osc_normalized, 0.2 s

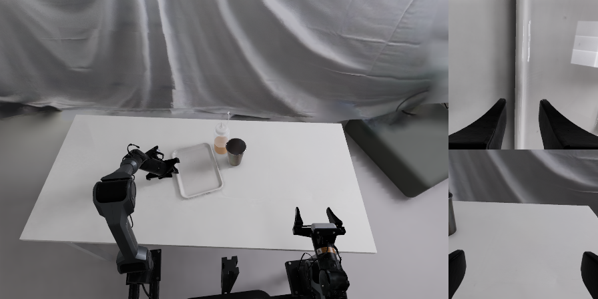R 179 -284 198, 98 5 -21, 5 -100 1, 99. L 380 251 44, 23 -45 -86, 29 -81 50, 28. Camera -126 15 1033, 54 2 -84, 5 -100 1

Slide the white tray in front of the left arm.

[0.000, 0.000, 0.000, 0.000, 0.000, 0.000, -1.00, 0.004, -0.014, -0.027, 0.000, 0.000, 0.000, 0.45]
